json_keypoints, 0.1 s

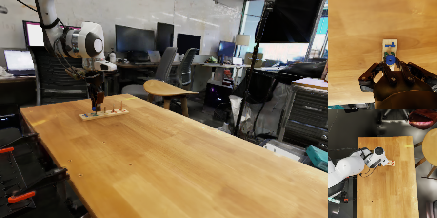R 476 282 44, 2 -1 -100, 8 100 0, 38. Camera 126 -507 334, 66 68 -32, 73 -68 8
{"arm": {"points": [473.6, 282.7, 164.4, 473.7, 253.2, 44.6, 478.5, 310.8, 44.4]}}

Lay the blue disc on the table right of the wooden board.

{"arm": {"points": [470.3, 281.6, 194.2, 469.0, 271.0, 74.3, 470.7, 290.9, 74.1]}}
